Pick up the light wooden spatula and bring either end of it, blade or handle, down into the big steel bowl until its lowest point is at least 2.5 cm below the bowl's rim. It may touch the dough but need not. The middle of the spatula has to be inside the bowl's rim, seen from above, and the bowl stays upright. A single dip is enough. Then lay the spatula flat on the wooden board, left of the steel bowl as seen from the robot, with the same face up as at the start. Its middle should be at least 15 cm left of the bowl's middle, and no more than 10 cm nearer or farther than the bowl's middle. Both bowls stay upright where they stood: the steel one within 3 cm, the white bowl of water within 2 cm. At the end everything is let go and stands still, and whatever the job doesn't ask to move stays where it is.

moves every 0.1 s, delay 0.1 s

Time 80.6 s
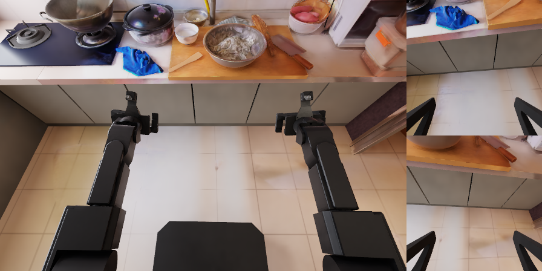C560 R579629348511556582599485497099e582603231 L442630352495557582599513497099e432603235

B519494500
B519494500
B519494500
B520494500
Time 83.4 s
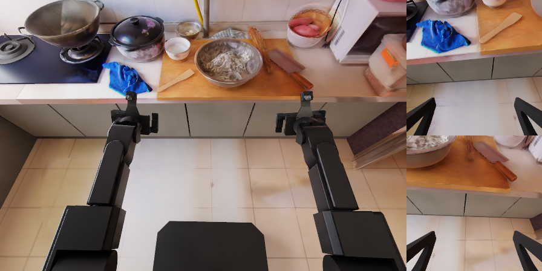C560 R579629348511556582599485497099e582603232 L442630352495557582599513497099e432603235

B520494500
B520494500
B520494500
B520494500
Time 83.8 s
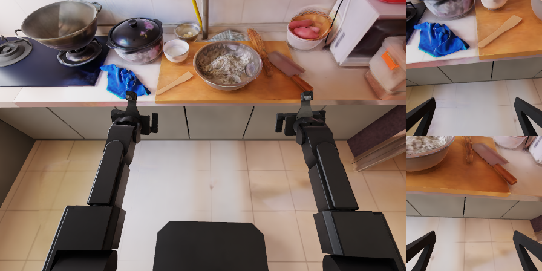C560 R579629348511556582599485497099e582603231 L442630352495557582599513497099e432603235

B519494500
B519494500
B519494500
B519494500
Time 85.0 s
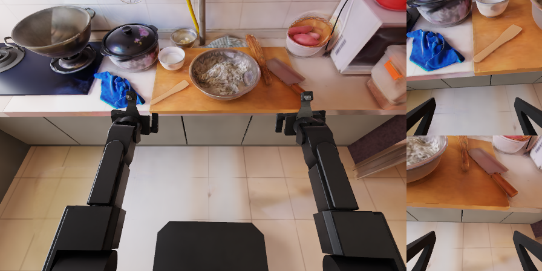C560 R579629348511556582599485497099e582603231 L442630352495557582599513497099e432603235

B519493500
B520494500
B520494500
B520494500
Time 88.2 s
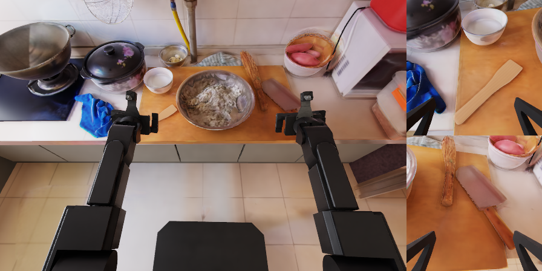C560 R579629348511556582599485497099e582603231 L442630352495557582599513497099e432603235

B520494500
B519494500
B519494500
B519494500
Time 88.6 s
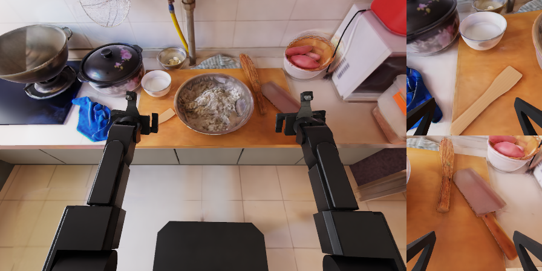C560 R579629348511556582599485497099e582603231 L442630352495557582599513497099e432603235

B515495500
B510497500
B506498500
hold
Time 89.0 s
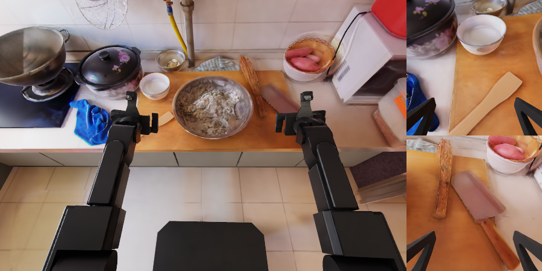C560 R579629348511556582599485497099e582603231 L442630352495557582599513497099e432603235

hold
hold
hold
L498502498500504500460
L496503497499507499460
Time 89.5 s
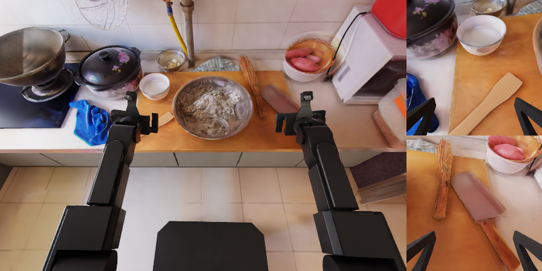C560 R579629348511556582599485497099e582603231 L444630352497557582599512495085e430602235

L488505494498511499471
L486509491497514499491
L481514488496515500500
L482517487496515500500
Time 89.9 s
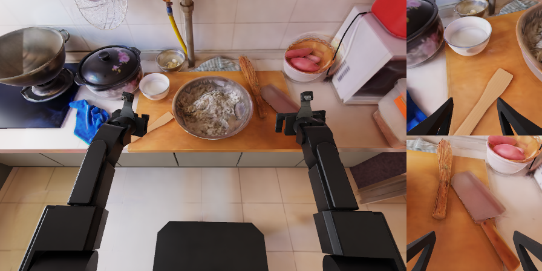C560 R579629348511556582599485497099e582603231 L442631350517558580596509473055e420598235

L481518488495515500500
L483518489495516500500
L485518491495516501500
L486514495495516500500
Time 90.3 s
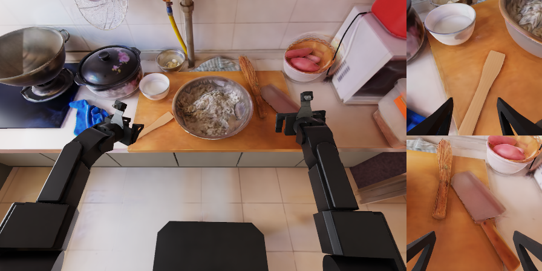C560 R579629348511556582599485497099e582603231 L437637345536561570586507450055e408592237

L487515496495516499500
L486517496495514500500
L487514498496507501500
L490514498497506501500
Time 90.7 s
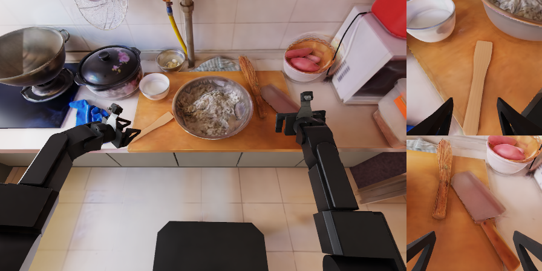C560 R579629348511556582599485497099e582603231 L434640344550563559575503434055e400585245

L496513497497509501500
L492513499496507502500
L491509501498504501500
L493510500498504501500
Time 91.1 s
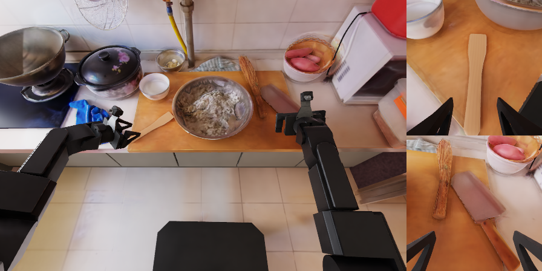C560 R579629348511556582599485497099e582603232 L434643343557564552567501426055e399582250

L496511499498504501500
L496510502498504501500
L495508501498503502500
L494505501
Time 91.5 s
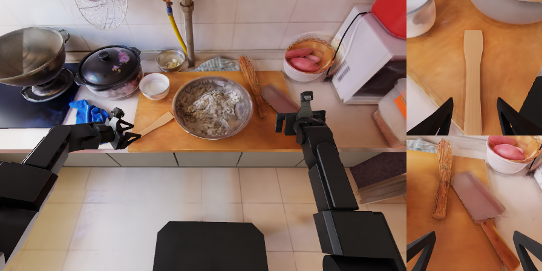C560 R579629348511556582599485497099e582603232 L435646343560565547562500422055e398580254

L495503499
L496503499
L496503499
L496503499
L497501500
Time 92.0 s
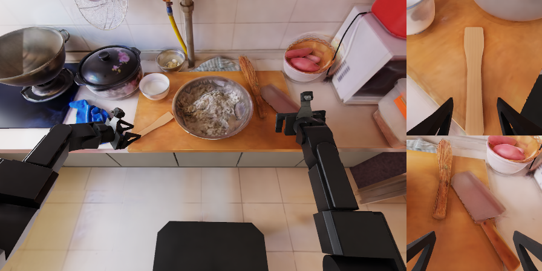C560 R579629348511556582599485497099e582603232 L434647343559565547562500422055e398580255

L498500501
hold
hold
hold
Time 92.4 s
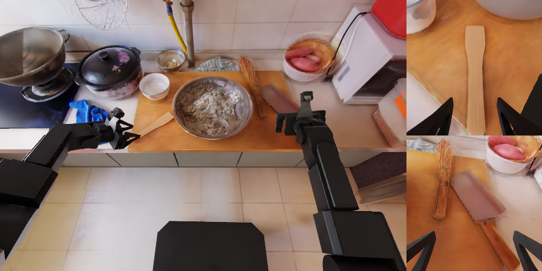C560 R579629348511556582599485497099e582603232 L434647343559566547562500422055e399580256

hold
L503505502
L506510505
L509513505
L514514504
L513513502
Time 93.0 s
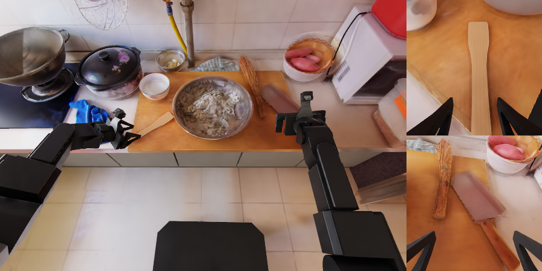C560 R579629348511556582599485497099e582603232 L434651345558566547562501422055e400580259

L509511502
L506509502
L507508501
L508505500
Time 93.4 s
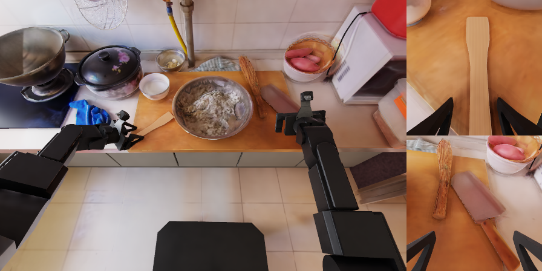C560 R579629348511556582599485497099e582603232 L435654345558566547562501422055e402580261

L508504500
L508503500500500498460
L508503500500500498460
L506504500499500500460
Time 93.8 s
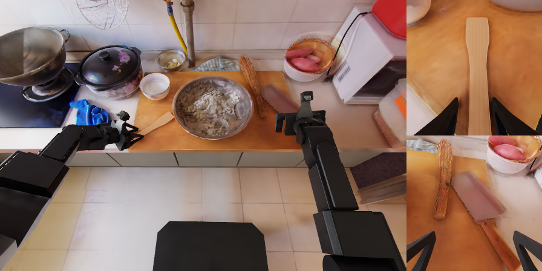C560 R579629348511556582599485497099e582603232 L436654345559565547562500422033e402580261

L505503500499500500476
L504503500500500500476
L504503499500499500476
L502493499
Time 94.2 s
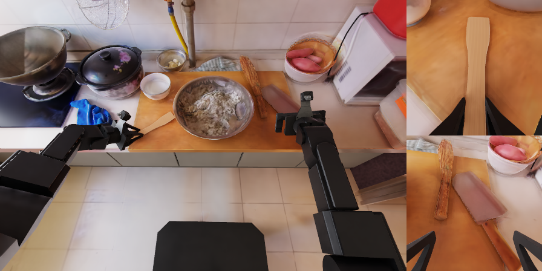C560 R579629348511556582599485497099e582603231 L436654346560565547562500421025e402580261

L500480500
L496466498
L491454500503501498490
L490444505504501499490
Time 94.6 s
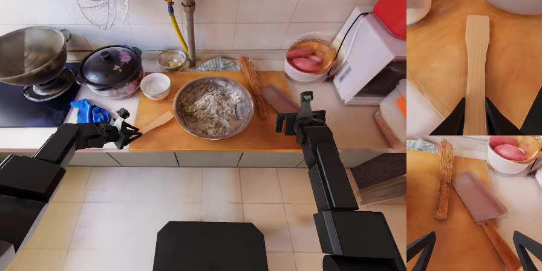C560 R579629348511556582599485497099e582603232 L435646344558568545563498422024e400580257

L495442504504501499490
L502452502505502498490
L502463500504502499490
L502479499
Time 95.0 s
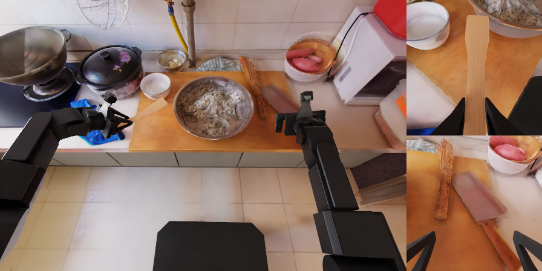C560 R579629348511556582599485497099e582603232 L433630346558567546563498422024e396578253

L501488500
L501494499
L501494498
L501494499
L501494499
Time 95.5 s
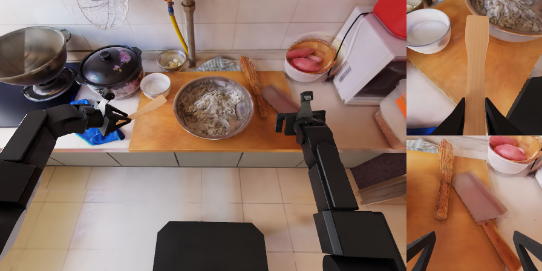C560 R579629348511556582599485497099e582603232 L433629346559566546563499422024e395578252

L500495499
L500496499
hold
hold
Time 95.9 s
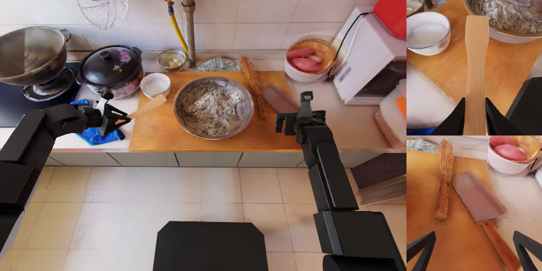C560 R579629348511556582599485497099e582603232 L433627345559566547562500422024e395578251

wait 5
L507495498499500501490
L515488497498500503490
L532479495498501504490
L545473494497502504490
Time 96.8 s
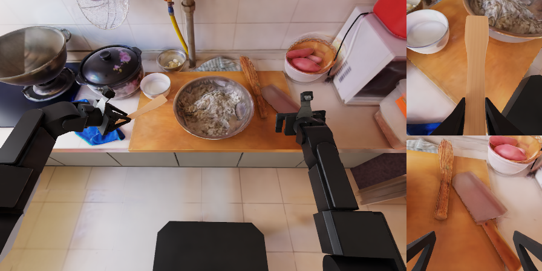C560 R579629348511556582599485497099e582603232 L436624344554571545564499424024e396580250

L558473492498504505490
L560475491498504505490
L564481487496505505490
L565486487496504506490
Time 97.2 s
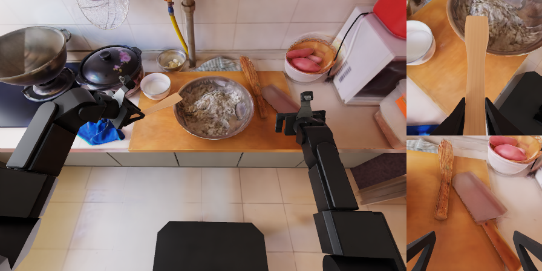C560 R579629348511556582599485497099e582603232 L454616340546580538564500423024e403585251

L566490489496504505490
L565493491496504506490
L560500495495503509490
L559504496493504511490e532503535
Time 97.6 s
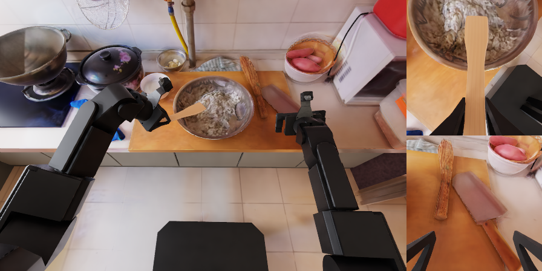C560 R579629348511556582599485497099e582603231 L476616334537588529563500422024e414590257

L548509498492503510490e523496537
L534513503493503512490
L519518505493501510490
L517519504493501508490e511491525
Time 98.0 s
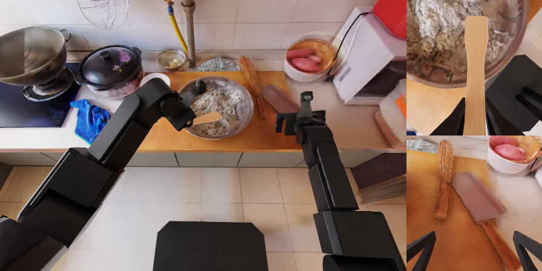C560 R579629348511556582599485497099e582603232 L490619333526595519560500420024e423590268

L508516504495500508490e502487524
L503511505497501507490
L498508504497500504490
L498506503e499495507
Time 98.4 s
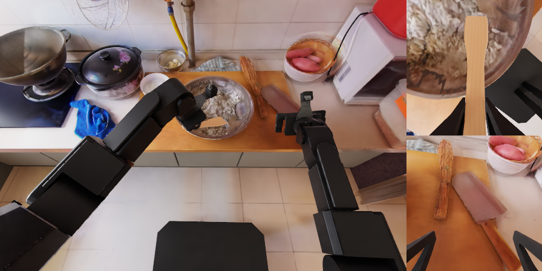C560 R579629348511556582599485497099e582603232 L492623333519597514560500420024e425588273

L501503503
L499502504
L498502503
L498503503
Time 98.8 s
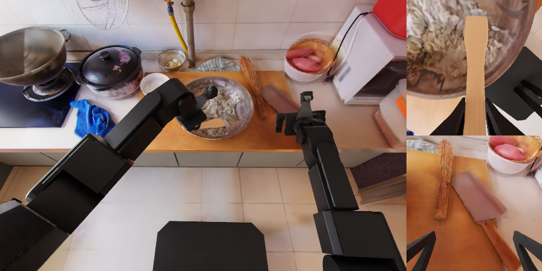C560 R579629348511556582599485497099e582603232 L493623333518597513560500420024e425587274

L499502502
L499501502
hold
hold
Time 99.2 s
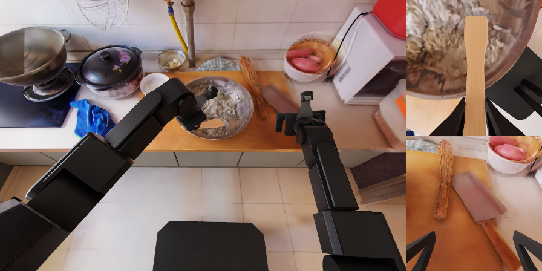C560 R579629348511556582599485497099e582603232 L492624334517598513560500420024e425586275

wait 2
L495494501503499497490
L491487501505498494490
L478481501508495491490
L473477501510494487490e459490480
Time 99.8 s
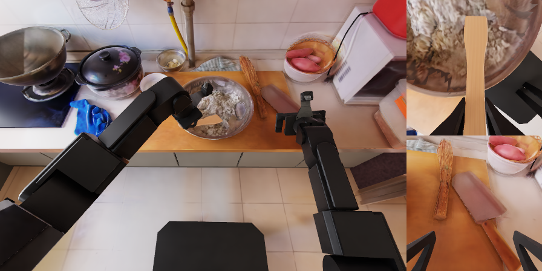C560 R579629348511556582599485497099e582603232 L488620336523595520563501422024e419585272

L463482500511492487490e453487473
L454487501512492491490
L455495498511491489490
L453500499510490490490
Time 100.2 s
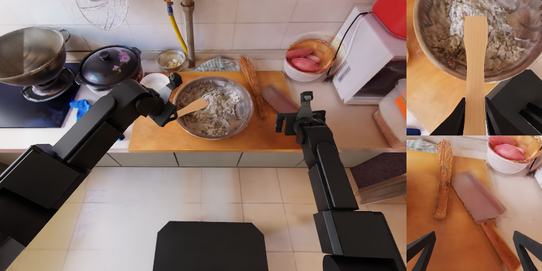C560 R579629348511556582599485497099e582603232 L472616339536585539573501431024e404581261

L447504500509488492490
L448506502510488492490
L450515501509488493490
L451522501507488494490
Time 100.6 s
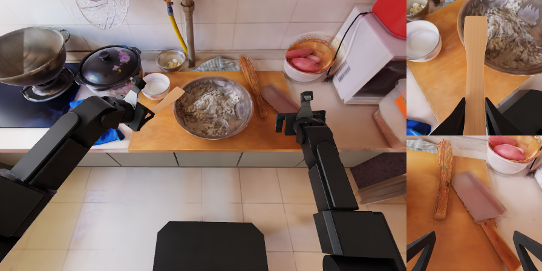C560 R579629348511556582599485497099e582603232 L452616342539571558583502444024e395579248

L460532499504491496490
L467538498503493498490
L481542497500495500490
L491544496497497500490
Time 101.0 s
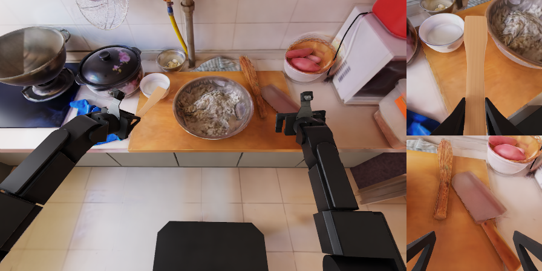C560 R579629348511556582599485497099e582603231 L439628343535565567588502452024e393579242

L502540497
L504540496
L503533498
L502529500
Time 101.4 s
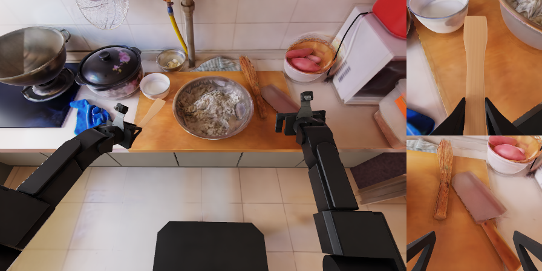C560 R579629348511556582599485497099e582603231 L439642342535566566588501452024e396582243

L503525499
L504523499
L504518499
L504515500
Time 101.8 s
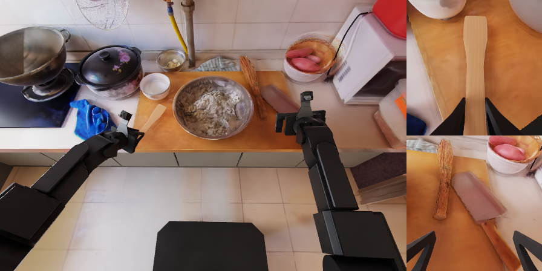C560 R579629348511556582599485497099e582603231 L438650342535567566588501453024e399584245

L505512499
L505510499
L505506499
L506502500
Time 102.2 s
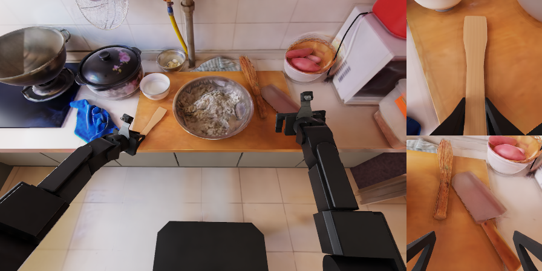C560 R579629348511556582599485497099e582603231 L438653342535567566588500453024e400584246

L506500501
L506500501
L506500501
L505500500
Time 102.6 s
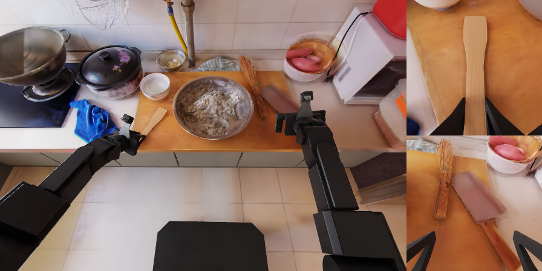C560 R579629348511556582599485497099e582603231 L439653342535567566588500453024e400584246

L503501500
L501500500
hold
hold
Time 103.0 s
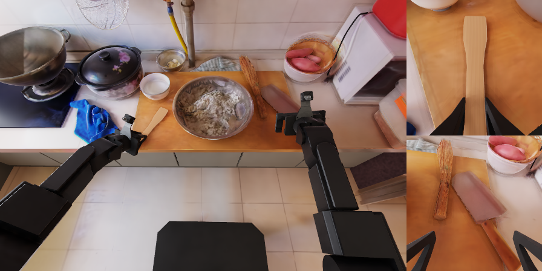C560 R579629348511556582599485497099e582603231 L439653342535567566588500452024e400585246

hold
L500500500500500500527
L500500500500500500527
L500500500501500500524
L500500500500500500506
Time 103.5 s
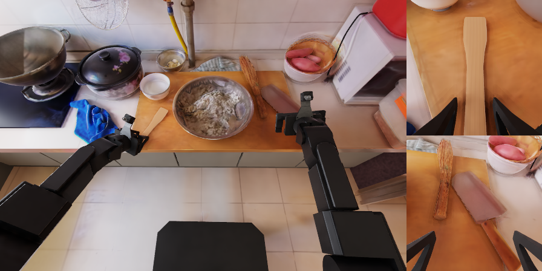C560 R579629348511556582599485497099e582603231 L439653342535566566588500452049e400585246

hold
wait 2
L499491497
L498481495
L495465488
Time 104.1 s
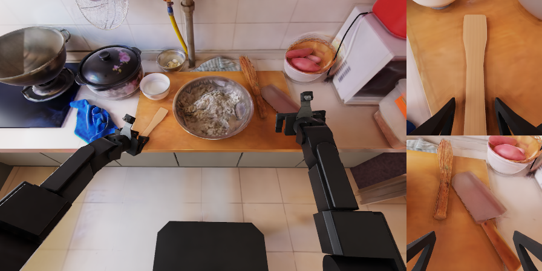C560 R579629348511556582599485497099e582603231 L440652341535568565588500452049e399584244

L488456482
L487454478
L490454479503502500500
L494463482503502500500
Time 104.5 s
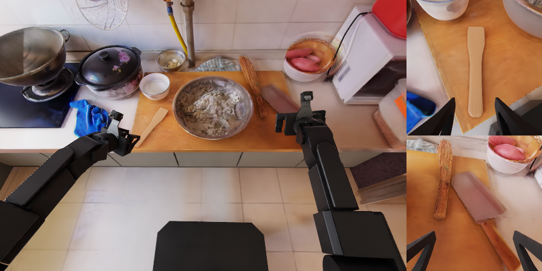C560 R579629348511556582599485497099e582603231 L435637334535568565588500453049e392579236

L494472485
L499484491
L500492496
L500496499
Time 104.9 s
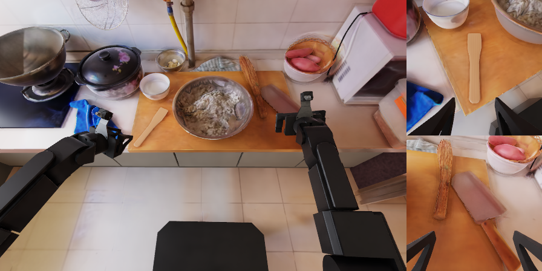C560 R579629348511556582599485497099e582603231 L433631331535566566588501452049e387575231

L499497499
L499497499
L499497499
L499497499
L499499499
hold
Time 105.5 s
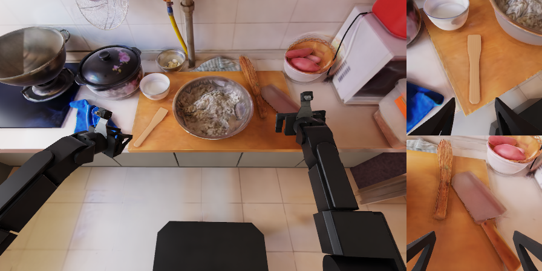C560 R579629348511556582599485497099e582603231 L433630331535566566588501452049e387575231

hold
hold
hold
hold
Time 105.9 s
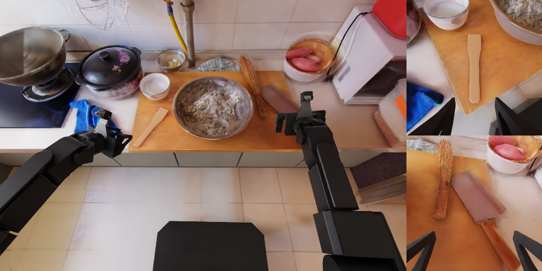C560 R579629348511556582599485497099e582603231 L433630330535566566588501452049e387575231

hold
hold
hold
hold
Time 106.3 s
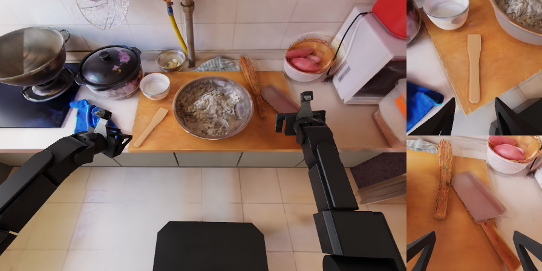C560 R579629348511556582599485497099e582603231 L433630330535566566588501452049e387575231

hold
hold
hold
hold
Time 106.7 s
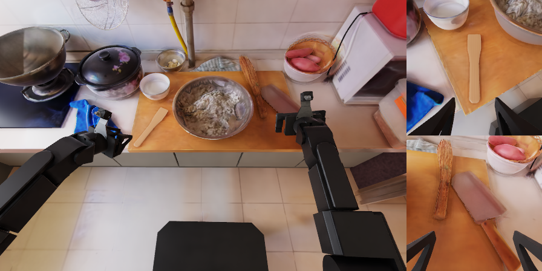C560 R579629348511556582599485497099e582603231 L433630330535566566588501452049e387575231

done
